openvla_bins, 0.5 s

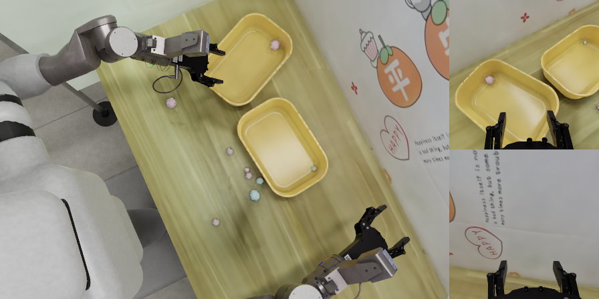R 342 155 824, 80 -50 34, 56 82 -10, 70. L -15 -200 980, 80 9 60, -8 100 -4, 62. Camera 1097, 0 -13 -99

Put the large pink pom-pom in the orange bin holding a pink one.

128 128 128 128 128 128 255 33 157 167 128 92 190 179
